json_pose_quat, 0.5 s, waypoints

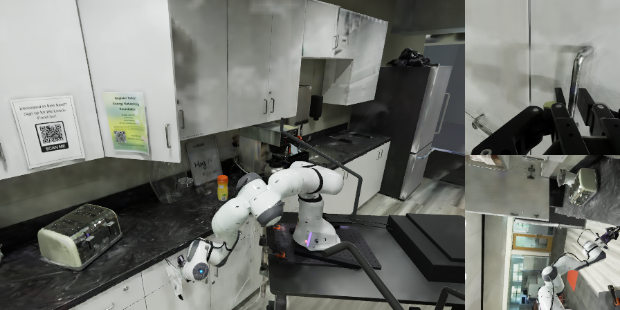R 645 37 -125, 46 -65 -60, 44 -42 79, 21. Camera 302 1081 883, 6 -94 -33, -100 -7 0
{"arm": {"position": [0.645, 0.037, -0.125], "rotation": [0.433, 0.835, 0.320, 0.110], "gripper": 0.021}}

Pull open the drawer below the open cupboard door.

{"arm": {"position": [0.623, 0.059, -0.126], "rotation": [0.428, 0.837, 0.323, 0.113], "gripper": 0.000}}
